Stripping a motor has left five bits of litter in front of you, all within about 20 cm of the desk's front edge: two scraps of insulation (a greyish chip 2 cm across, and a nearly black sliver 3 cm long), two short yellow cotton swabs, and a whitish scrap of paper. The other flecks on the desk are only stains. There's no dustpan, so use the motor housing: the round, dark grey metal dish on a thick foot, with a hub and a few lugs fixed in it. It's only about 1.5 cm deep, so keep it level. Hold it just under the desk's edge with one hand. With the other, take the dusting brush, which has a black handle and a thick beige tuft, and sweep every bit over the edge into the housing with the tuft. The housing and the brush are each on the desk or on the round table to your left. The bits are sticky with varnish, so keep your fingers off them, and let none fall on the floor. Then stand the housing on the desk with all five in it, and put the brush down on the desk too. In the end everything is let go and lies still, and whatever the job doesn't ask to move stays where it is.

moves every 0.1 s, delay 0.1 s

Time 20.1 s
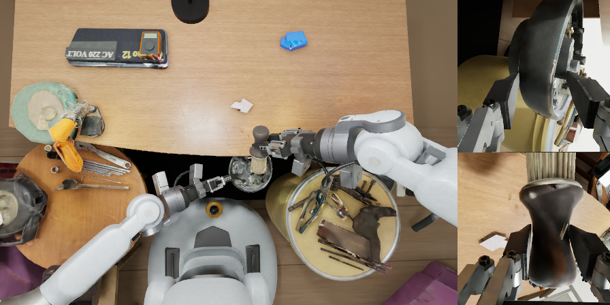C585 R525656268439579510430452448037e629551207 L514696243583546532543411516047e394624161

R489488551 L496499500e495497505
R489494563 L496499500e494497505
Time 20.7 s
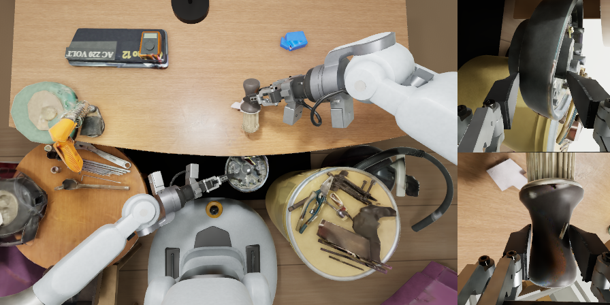C585 R518654303438578510431452447037e613552231 L510696244583546532543411516047e390622162

R491500571e454500540 L490499501
R492501571e449501538 L491499500
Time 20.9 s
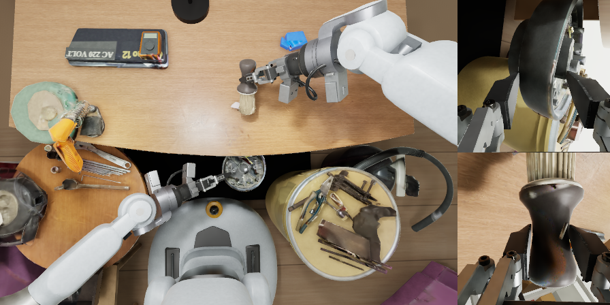C585 R515655316438578509431451447037e604553239 L508695244583546532543411515047e389621162

R498511546 L493500499
R503521522 L494500499
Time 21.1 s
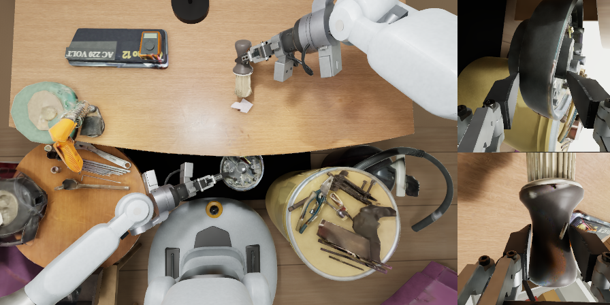C585 R514655327438578511431452446037e597554245 L507695245583546533543411515047e388620162

R505524503 L496500499
R500516499 L496500499
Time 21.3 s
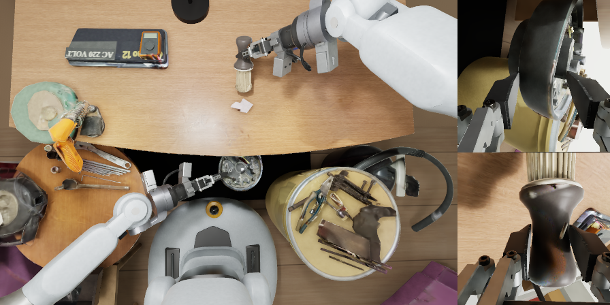C585 R515662327439578511430452447036e594556246 L506695244583546532543411515047e388620162

R499505500e496496503
Re497493503
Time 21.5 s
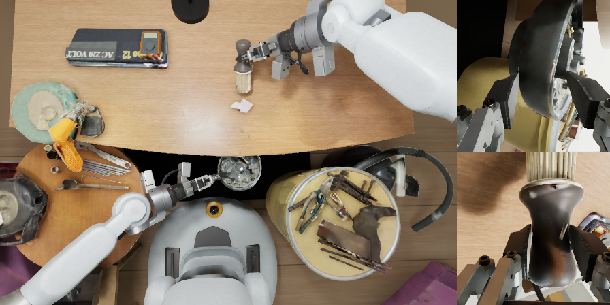C585 R515663327438578511430452447036e594557247 L505695244583546532543411515047e387620162

hold
hold
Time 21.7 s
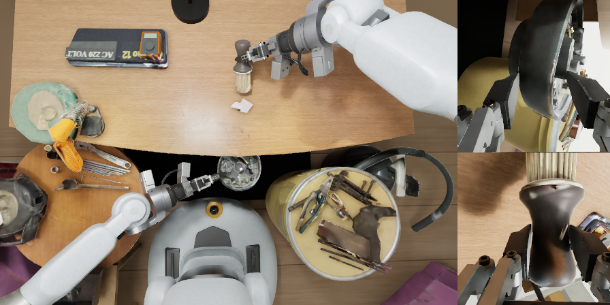C585 R515663327439578511430452447036e593556247 L505695244583546532543411515047e387620162

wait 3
R501501492
R501501484
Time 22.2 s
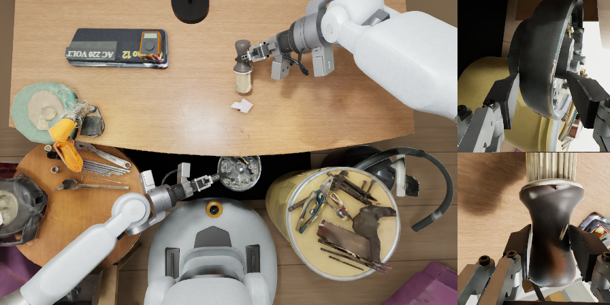C585 R515663326439578512430453447036e594556246 L505695244583546532543411516047e387619162

R501501468
R500500457
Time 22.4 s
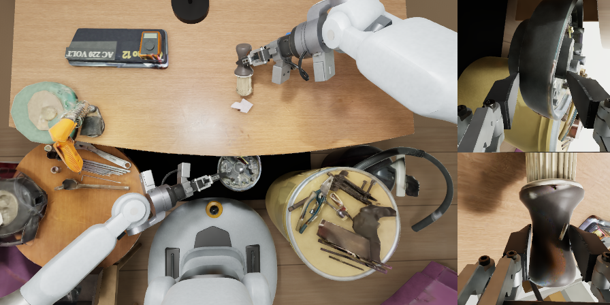C585 R516663322439578513429453447036e598554244 L505695244583546532543411516047e387619162

R499500450
R498500449e525489482
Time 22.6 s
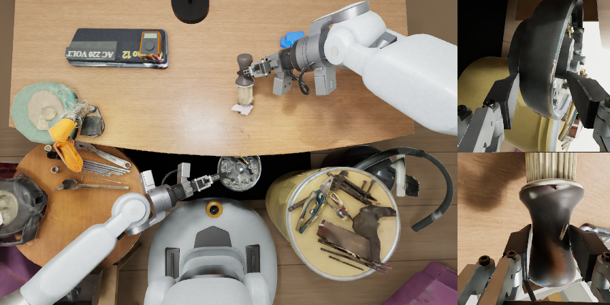C585 R516663313439578513429453447036e604553240 L505695244583546532543411516047e387619162

R498500449e523490481
R499501449
